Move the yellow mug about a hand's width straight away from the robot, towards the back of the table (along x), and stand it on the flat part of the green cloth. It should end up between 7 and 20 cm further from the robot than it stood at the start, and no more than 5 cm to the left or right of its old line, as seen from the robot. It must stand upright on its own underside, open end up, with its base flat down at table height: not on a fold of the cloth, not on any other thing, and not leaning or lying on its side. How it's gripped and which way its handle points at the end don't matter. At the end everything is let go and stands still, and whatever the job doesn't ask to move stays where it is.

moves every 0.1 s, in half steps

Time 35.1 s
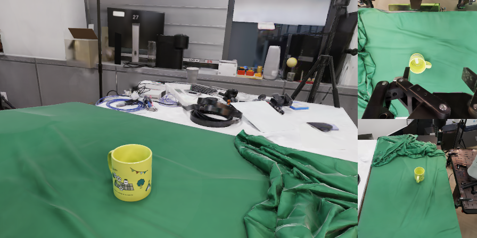C520 R459488342496600498410498544088e409405235

R513526509500500500492
R524552517500500500492
R534570524502500499494
R542582527501500497492
R549586528501500497492
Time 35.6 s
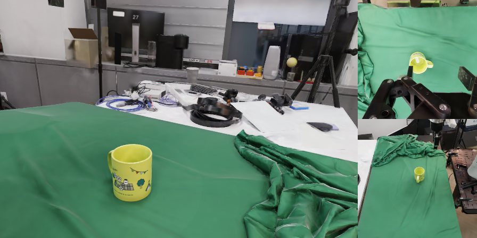C520 R461497345496600499410497545075e412404240

R550582525501498497494
R554582525501498497493
R557582526501498497493
R556578524500498496493
R556580524500498496492
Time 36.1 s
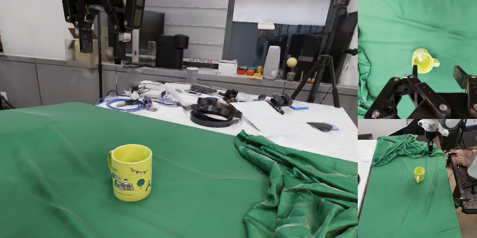C520 R468512350497600499411498545063e418401252

R556582524500498496492
R553580523500498496494
R554582525498496496493
R554584525499496498492
R555578527501496497494
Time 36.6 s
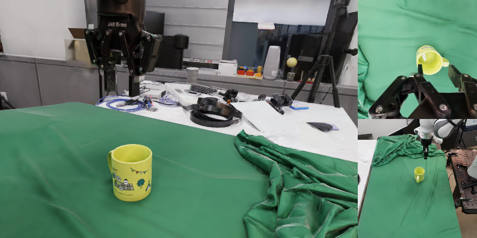C520 R474528354498600499410498544048e425401265

R556580529501498497495
R554580529501498497495
R550576529
R541556525
R535550521
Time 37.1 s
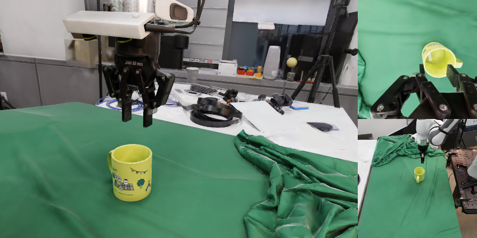C520 R480542357499600499410500544043e432403278

R528542517
R525536515
R521532512
R521528512
R520522510
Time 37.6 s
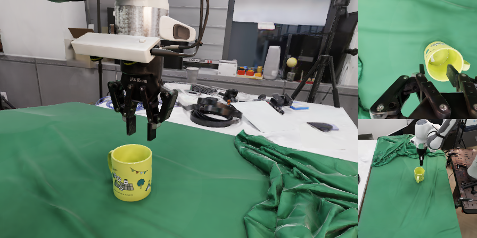C520 R482549358499600498410500544043e435406284

R519520511
R519518511
R519518511504500498500
R519516511
R516510510
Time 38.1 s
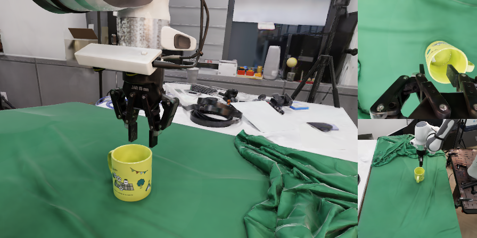C520 R482552359500600499410500544043e437407287

R515504508
R515500508
R515498508
R514498506
R512498506
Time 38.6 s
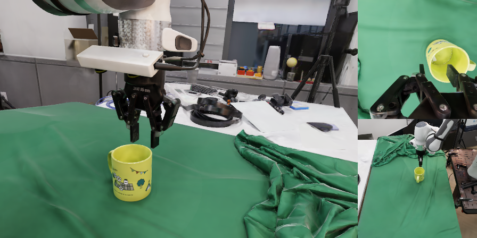C520 R483553359500600499410501544043e437407288

R508500503
R505500502
hold
hold
hold
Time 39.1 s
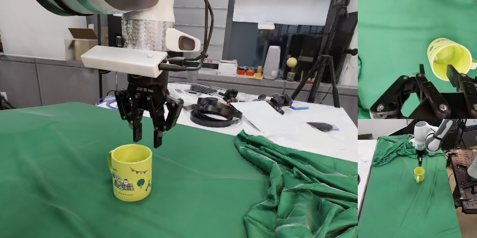C520 R485553360500600500410500544043e438408289

hold
R499530503
R501560506
R501584506
R499572507
R498560510
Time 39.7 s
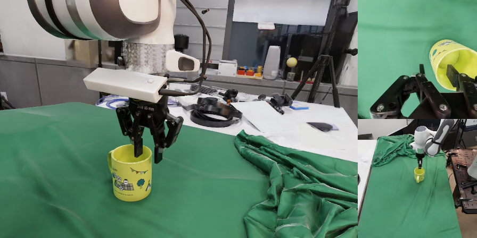C520 R485561360501600500410501544043e441411294

R497546512
R497530512
R494522512
R494512510501500502460
R493504508501500502460
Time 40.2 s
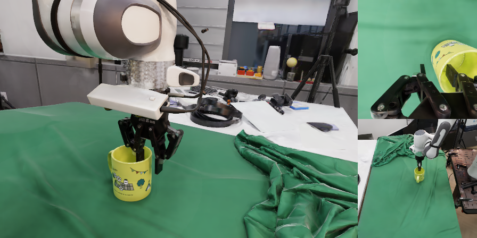C520 R486568360500600499410501544036e444414299

R495500507501500502460
R494498505501500502469
R494498505501500502478
R493500503501500502488
R495500503500500500494
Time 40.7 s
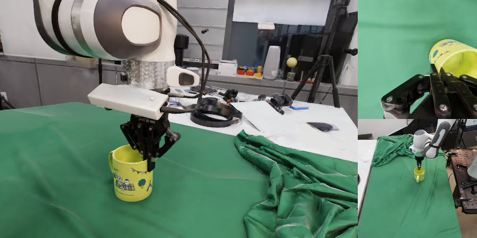C520 R485568361500600500410500544006e444414299

R496500502500500500494
R496500502500500500494
R496500502
R496500500
hold
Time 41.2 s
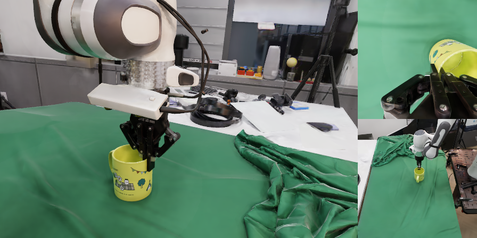C520 R485568361500600500410500544006e444414299

hold
R499464498
R499430498
R499430498
R498436496
R498450492
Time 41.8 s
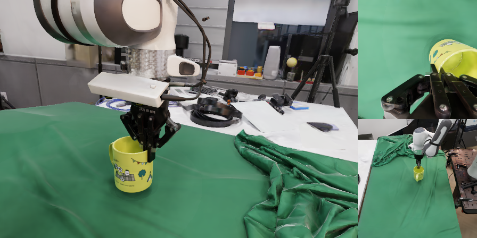C520 R485562363500600501410499544006e442412296

R497466488
R498478487
R498486487
R500494491
R501500493
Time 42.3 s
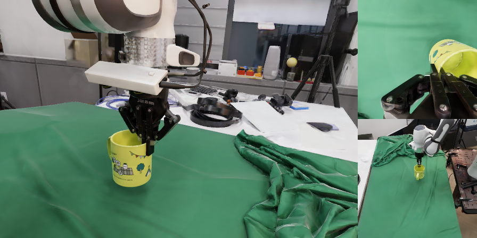C520 R485559361500600500410500544006e440410293

hold
hold
R500502504
R501500506
R501500506
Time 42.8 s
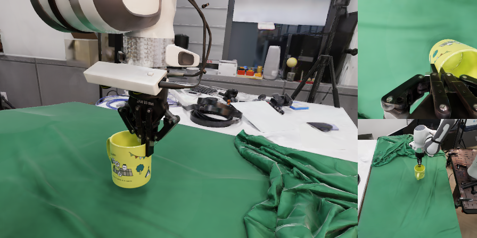C520 R484559361500600500410500544006e440410293

R503500505
R504500505
R504500503
R504500505
R503502505
R503502505
R513502531
R524502559
R534506579
R537512591
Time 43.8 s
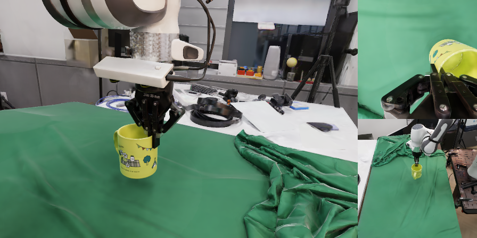C520 R488556368501600502410500544006e441411295

R538518597
R537522595
R526524572
R520536559
R515546549
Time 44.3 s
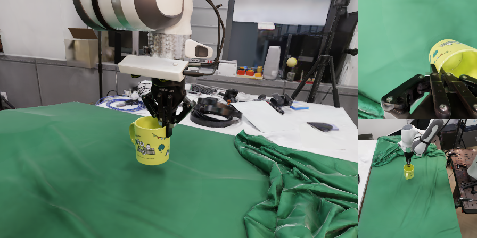C520 R494557381502600502410501544006e445417303

R512548543
R510548539
R508542536
R504536531
R501530524
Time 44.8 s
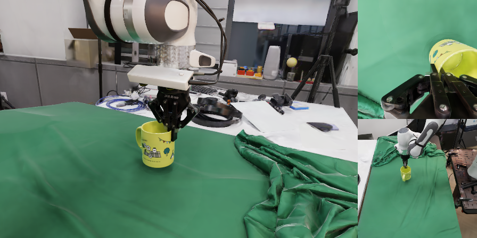C520 R497562387502600501410501544006e447422309

R497530517
R494532512
R493534508
R492536506
R492530506
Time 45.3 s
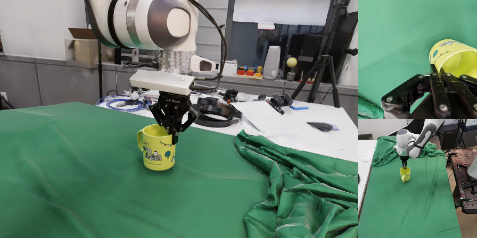C520 R497565388502600500410501544006e448425311

R492526506
R491520509
R491518509
R491516509
R492516506
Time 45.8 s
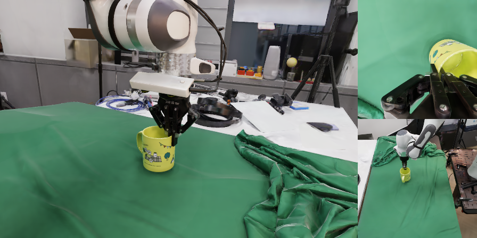C520 R497566388501600500410501544006e449425312

R494516505
R497512504
R499506503
R500504500
R499504498
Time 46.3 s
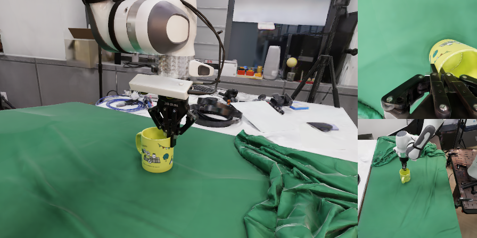C520 R496568389501600500410501544006e449426312

R499504498
R499504498
R499502498
hold
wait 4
R499502498500498500538
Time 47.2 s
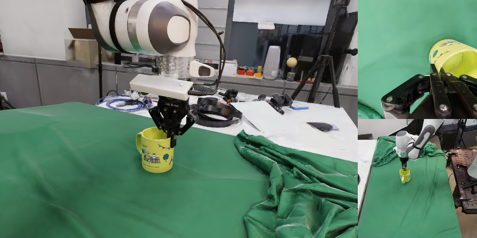C520 R496568389500600500410500544006e450426312

R499502498500498500538
R499502498500498500537
R499500498500498500527
R500498500500498500518
R500496500500498500509
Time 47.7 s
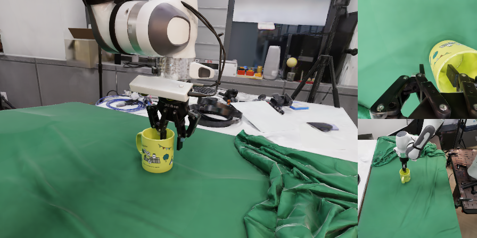C520 R496568389500600500410500544043e450427313

hold
hold
hold
hold
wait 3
R499448498500500500509
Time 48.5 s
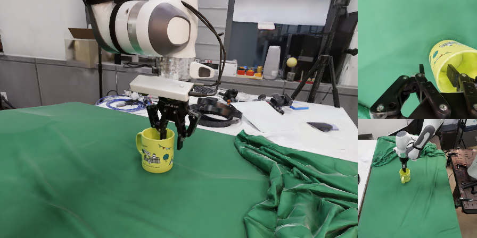C520 R496568389500600500410500543045e449426312

R499400498500500500509
R499354498500500500540
R497328495500500500534
R497368490501500497532
R499422485499502498523
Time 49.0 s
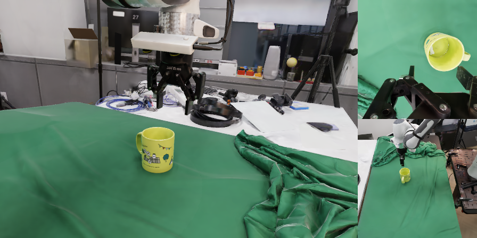C520 R496547391499600500410499543074e445418304

R500474482499502498514
R501506479496502497505
R502514481
R503512483
R506506488
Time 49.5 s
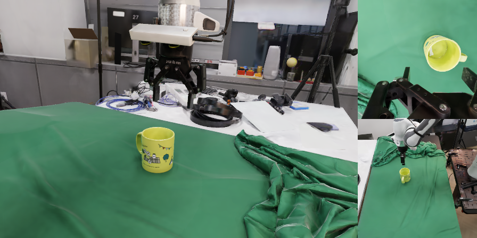C520 R496543390498600500410498543088e444416302

R506502495
R504500500
R502498504
R500498504
R500498504
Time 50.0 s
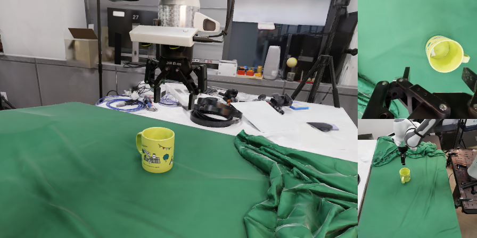C520 R496544389500600499410500544088e444416302

hold
hold
hold
hold
hold
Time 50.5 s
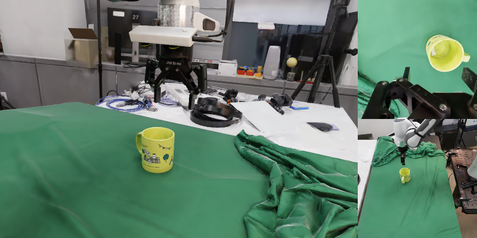C520 R496544389500600499410500544088e444416302

hold
hold
hold
hold
hold
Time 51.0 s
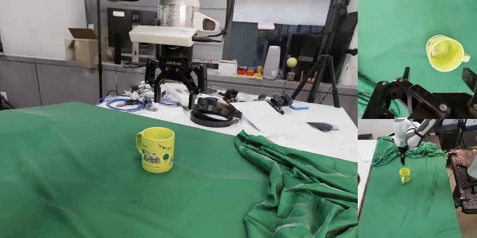C520 R496544389500600499410500544088e444416302

hold
hold
hold
hold
hold
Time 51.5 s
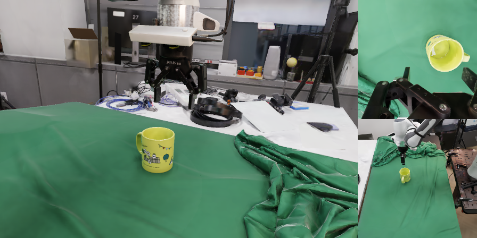C520 R496544389500600500410500544088e444416302

done
